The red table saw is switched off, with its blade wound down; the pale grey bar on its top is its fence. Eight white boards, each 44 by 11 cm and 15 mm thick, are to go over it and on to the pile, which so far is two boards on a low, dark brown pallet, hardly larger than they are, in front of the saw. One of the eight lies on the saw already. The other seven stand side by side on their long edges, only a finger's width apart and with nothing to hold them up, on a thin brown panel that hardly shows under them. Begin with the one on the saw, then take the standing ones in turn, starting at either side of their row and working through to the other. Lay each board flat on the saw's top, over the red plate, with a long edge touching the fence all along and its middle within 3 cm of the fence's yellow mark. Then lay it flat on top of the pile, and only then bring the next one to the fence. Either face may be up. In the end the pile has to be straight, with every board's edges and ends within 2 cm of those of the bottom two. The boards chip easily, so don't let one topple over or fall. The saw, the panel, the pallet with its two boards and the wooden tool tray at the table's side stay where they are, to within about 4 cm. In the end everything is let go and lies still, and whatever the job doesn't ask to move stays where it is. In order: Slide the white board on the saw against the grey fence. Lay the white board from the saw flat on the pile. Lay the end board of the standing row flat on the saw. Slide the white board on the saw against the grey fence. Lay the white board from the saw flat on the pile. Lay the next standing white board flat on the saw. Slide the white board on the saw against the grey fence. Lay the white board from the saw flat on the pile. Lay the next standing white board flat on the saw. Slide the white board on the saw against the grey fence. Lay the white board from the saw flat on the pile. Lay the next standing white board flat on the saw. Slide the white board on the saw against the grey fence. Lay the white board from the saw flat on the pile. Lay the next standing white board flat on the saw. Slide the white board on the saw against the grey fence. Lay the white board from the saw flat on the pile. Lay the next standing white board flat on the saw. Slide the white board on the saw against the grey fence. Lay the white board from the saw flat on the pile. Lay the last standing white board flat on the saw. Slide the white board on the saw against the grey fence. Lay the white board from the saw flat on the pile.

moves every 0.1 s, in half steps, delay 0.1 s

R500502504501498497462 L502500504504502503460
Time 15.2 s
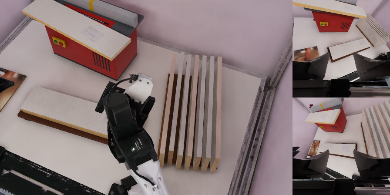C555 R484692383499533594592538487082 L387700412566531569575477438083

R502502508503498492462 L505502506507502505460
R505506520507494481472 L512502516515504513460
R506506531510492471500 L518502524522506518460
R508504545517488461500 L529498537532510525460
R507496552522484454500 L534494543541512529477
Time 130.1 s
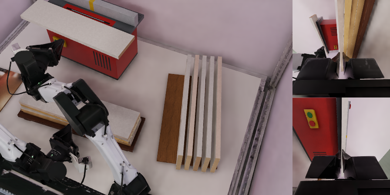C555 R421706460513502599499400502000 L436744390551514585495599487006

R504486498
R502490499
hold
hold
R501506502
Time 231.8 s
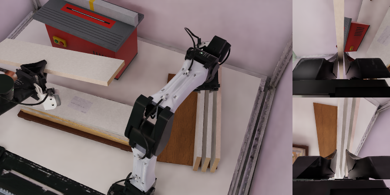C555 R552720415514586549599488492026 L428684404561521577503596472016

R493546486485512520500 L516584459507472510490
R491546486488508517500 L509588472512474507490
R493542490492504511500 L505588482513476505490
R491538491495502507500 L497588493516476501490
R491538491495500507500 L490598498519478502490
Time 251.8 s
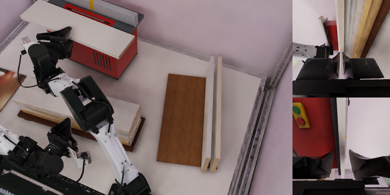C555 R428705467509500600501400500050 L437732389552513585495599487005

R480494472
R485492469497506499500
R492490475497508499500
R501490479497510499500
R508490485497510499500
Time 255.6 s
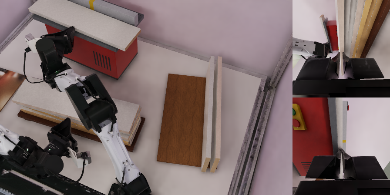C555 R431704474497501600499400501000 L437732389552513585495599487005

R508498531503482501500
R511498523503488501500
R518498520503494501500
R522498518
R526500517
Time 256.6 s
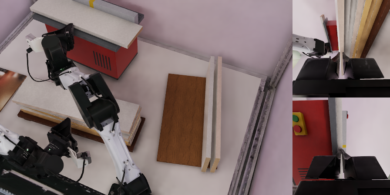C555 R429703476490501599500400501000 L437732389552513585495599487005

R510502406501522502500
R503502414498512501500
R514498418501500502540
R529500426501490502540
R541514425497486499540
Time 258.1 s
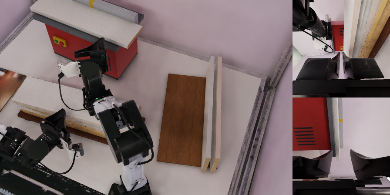C555 R461699446481498598501400498058 L434723393556512582497599488006

R543538468493468495500 L468448567507518501507
R534536475494474496500 L475452554506516499500
R531534481494474496500 L481452553505520497508
R524538486491470495500 L483462557507522501508
R539542488489470496500 L475468572508524503506
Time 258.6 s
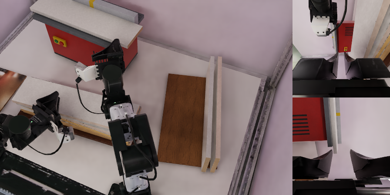C555 R474698442470496595500400496058 L428714405562510578497599490022

R533540491489476496500 L480472556507522501500
R519542502489476496500 L488474553507526501507
R507550514488474497500 L492482553509528505507
R517554525488474497500 L486486569510528506506
R516550528488480499500 L488492553509524505500
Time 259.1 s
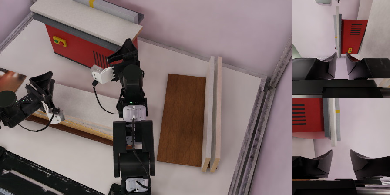C555 R486699443463497593499400496058 L422706420567506574500600492028

R502540537491482500500 L496494546507530505508
R484526541494482501500 L501502548508532507507
R484524550496484500500 L497502563508534507505
R485530543493488499500 L497502548507528505500
R483534539491492500500 L506502539507532505506
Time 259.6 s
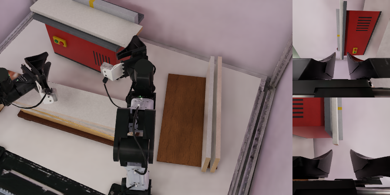C555 R489700450458498591499400497058 L417703437571504570500600494036

R475536536491494500500 L511500541508534503506
R471536541492494502500 L511496559508534503505
R472540534489494501500 L509492551509526500500
R470542530489494501500 L523476547511530495505
R464538526491494500500 L530458548516530488505
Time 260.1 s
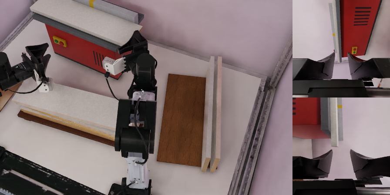C555 R490699455458497591499400497058 L415709448577511563494599491043

R460540528491494500500 L528454568518528487500
R463544524489496501500 L517458554517520490500
R470542521489498501500 L523458544517520490500
R476538518489498501500 L527456534519520489500
R476538518491498500500 L527462542518518491500
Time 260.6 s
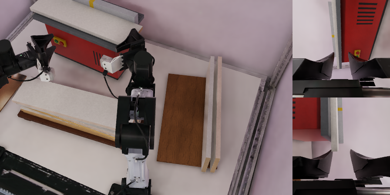C555 R487700457456497590499400496058 L419709460583508556496600492046

R476540518489498501500 L519470544516512492500
R475540517489498501500 L514468524516510492500
R476538514489498501500 L515464517516510492500
R476540514489498501500 L513466514514508493500
R477540513489498501500 L511468519515506495500
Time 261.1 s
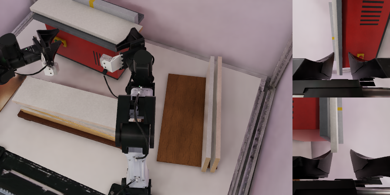C555 R487700458456497590499400496058 L421710466585506553497600493046

R477540513489498501500 L510472520513504496500
R480538510491498500500 L507474519513504496500
R489528505494500501500 L505474515513504496500
R498514501 L505472515513504496500
R502506499 L507472514513504496500
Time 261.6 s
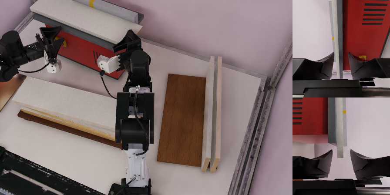C555 R484704459456500590499400500058 L423710470585506553497600494046

R501504497 L505472511513504494500
R499504498 L502472508513504494500
L499474503512504497500
L499472503512504497500
R499504498 L499472503512504497500
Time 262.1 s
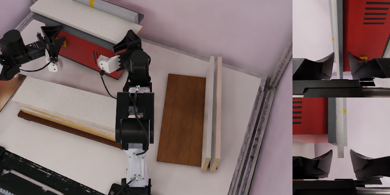C555 R484704459456500590499400500058 L424710471585505552497600494046

L499472503512504497500
L499476503510502497500
L500482500507502497500
L501490497
L501494497
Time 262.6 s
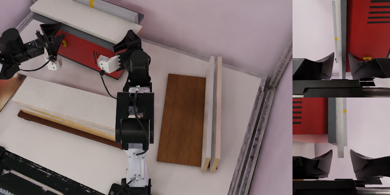C555 R484704459456500590499400500058 L424707471586501551499600499046

hold
hold
hold
hold
hold
R500498500500498500460
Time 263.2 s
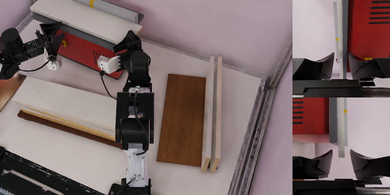C555 R484704459456501590499400500058 L424706471586501551499600499046

R500500500500498500460
R500500500500498500460
R500500500500500500480
R500496500500500500485
R502496499500500500486
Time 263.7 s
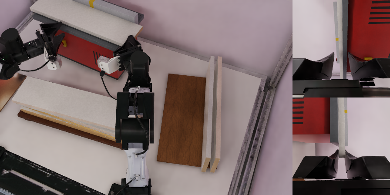C555 R484705459456501590499400500015 L424706471586501551499600499046

R500496500500500500486
R497492495
R492488488500504500490
R478480473500510500490
R466472457500514500490
R451468439501522502490
R446466433501526502490
R444472434501528502490
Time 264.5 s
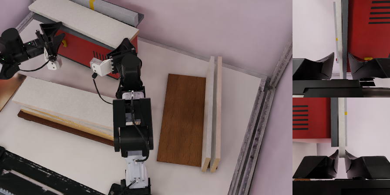C555 R477704452464502593499400502015 L424706471586501551499600499046

R450476442503526501490
R463480451504526503490
R487482468504520503490
R494486474504518503490
R498488477504516503490
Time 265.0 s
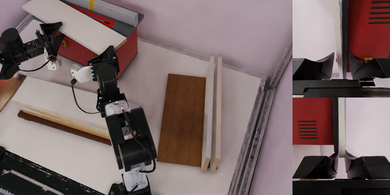C555 R467703445472503596498400502015 L424707471586501551499600499046

R494490474504516503490
R495490476504516503490
R499490479504514503490
R502490481504514503490
R503490483503512501490
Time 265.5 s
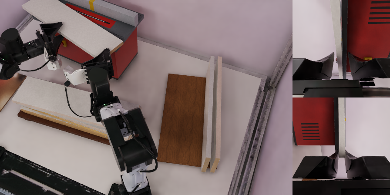C555 R464704441477502597499400502015 L424707471586501551499600499046

R503492483503512501490
R503494483503512501490
R506494486503512501490
R510492489503510501490
R512492492503508501530
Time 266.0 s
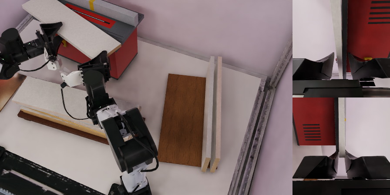C555 R462704440479502598499400502015 L424707471586501551499600499046

R513492494503508501530
R513490494503508501527
R511488495504506503500
R506488495
R502488495
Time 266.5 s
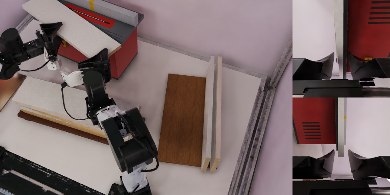C555 R463704439483502598499400502044 L424706471586501551499600499046

R500490496
R498494496
hold
hold
hold
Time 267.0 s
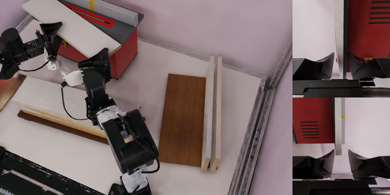C555 R464703439483501599499400501044 L424706471586501551499600499046

R508500494 L500502500500500500460
R515500486 L500502500500500500460
R540500472 L500502500500500500465
R561498462499502503500 L500504500500500500486
R556498469 L500504500501500502486
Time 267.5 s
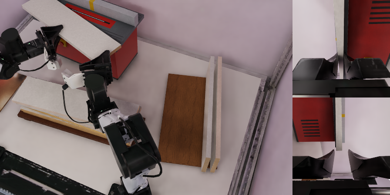C555 R467702434483500599500400500044 L424706471586501551500600499016

R567504472494504505481 L500504500501500502486
R567516477487502506481
R580530473482504509486
R559530480483502506500
R557532484480502510500
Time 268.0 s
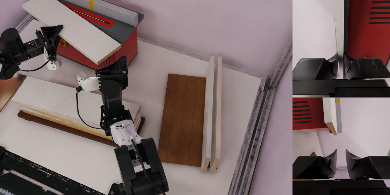C555 R481699428489497599504400497026 L424706471586501551500600499016

R558540488476502514500
R579544484473506517500
R565540487476506516500
R560542487474506519500 L500494500502500499490
R558548488471506523500 L499486498504500498490
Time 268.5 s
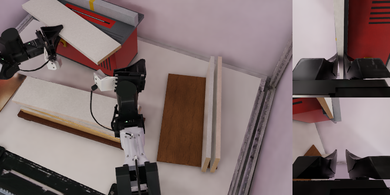C555 R495698424497500600512401501026 L424706471586501551500600499016

R571546486470510525500 L499478498505500497490
R585534483470516530500 L498450496513500494490
R581526483470516534500 L495420494520500490490
R562516490475510532500 L495412494523500489490
R551516491477510531500 L493384490531500485490
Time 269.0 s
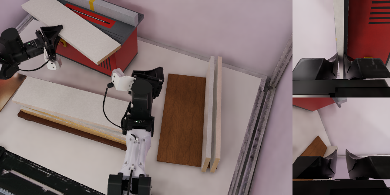C555 R513702420509514599528405511026 L424706471586502551499600499016

R543522493477508531500 L492356488540500481490
R529520495481506525500 L492356488540500481490
R536516496481508525500 L491328486548500475490
R521520499483504519500 L492332488548500475490
R516516501485502516500 L493334490547500473490
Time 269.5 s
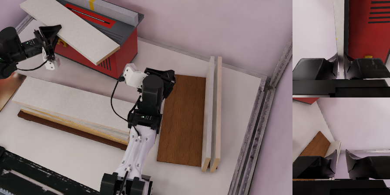C555 R519704418513522597539409515026 L423705470586503551497600499016

R506512504490500511500 L496338491545500474490
R500510504491498509500 L496340491544500472490
R503504505495498507500 L494340492544500472490
R503502505495498507500 L495340494544500472490
R503500505495498504500 L493344495542500473490
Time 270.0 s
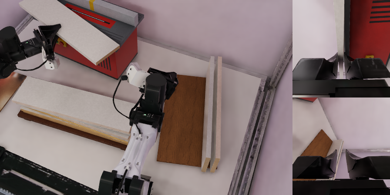C555 R520705418512526596544412519026 L423701470586500551498600502016

R504502503495500504500 L496364491539500475490
R519506498492506511500 L490372485538500477490
R534510492488512517500 L488388479534500479490
R548510490486518522500 L487394477532498483490
R535510490490514516500 L489416481526500485490
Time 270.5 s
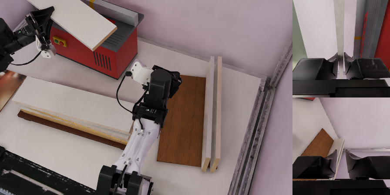C555 R525705418515532594551416520026 L422680468585482550509598520016

R531514490487514519500 L485414469524496484490
R532518489484514523500 L480416459520494482490
R540514490483516524500 L480420454516494483490
R543516488482520527500 L479434437505490482490
R540522487479520530500 L478458431490486485490
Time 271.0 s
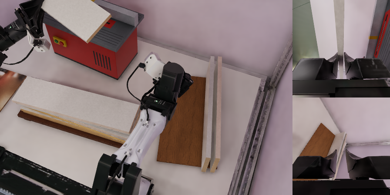C555 R533706417521541589563425520026 L418663460582468548517593533016

R532524487482518527500 L481486442481484487490
R535526485479520530500 L487520444467482491490
R534528484478522533500 L494556454452478497490
R527522487482518527500 L504584480448480503490
R529524486481520529500 L515608480440480509490
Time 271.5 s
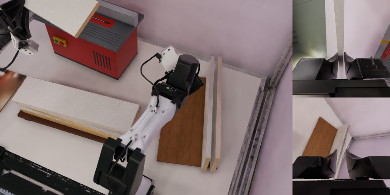C555 R542708416524554580578439518026 L414650441575461554527592528016

R528530484478522533500 L520620477436480511490
R523524487482518527500 L520614490445480511490
R524526486481520529500 L526610476447484514490
R521530483479520530500 L522604472450482515490
R520524486482518527500 L517592476455480513490
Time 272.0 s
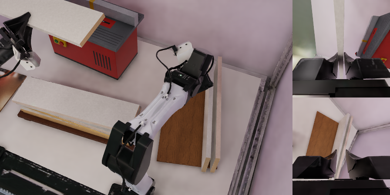C555 R548710415524565572587453513026 L416661433572479566522597507016

R521526488480520527500 L521584461458482514490
R514532482478518528500 L519574457460480513490
R513526485480518527500 L519568456463478511490
R516530483480520527500 L528576447466476516490
R514532482479520530500 L531590445469474524490
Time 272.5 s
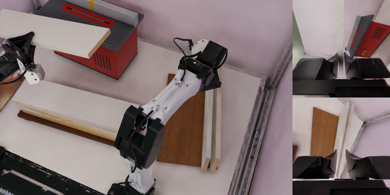C555 R554714414521576562595470505026 L419670421568498573518597486016

R513532485479520530500 L531598441470472530490
R511536486479520530500 L531596436477472531490
R506540484479520530500 L528592433485470529490
R503542483479518530500 L524588435491470527490
R501546484480518527500 L522594439499470525490
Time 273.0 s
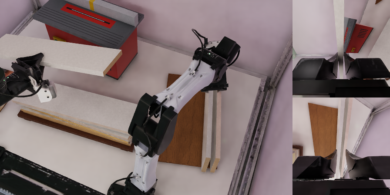C555 R559719414515585551599486494026 L427679407562516577509596473016

R499552485481516525500 L521596443505470524490
R493546486485512520500 L510586460509472523490
R491544486489508514500 L503590474514476520490
R493540490492506511500 L495590485517478516490
R494534492495502507500 L487590495519478513490
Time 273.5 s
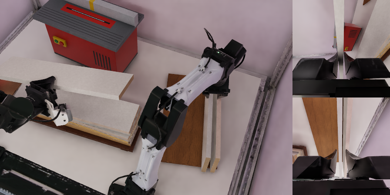C555 R560725413510589544599495487026 L434689397558522578506595469016

R494538492494500505500 L485604501520478515490
R494534492495500504500 L486614502522482518490
R494530492 L484612503522484518490
R497524493 L483606502521484516490
R497520493 L480602501521484516490
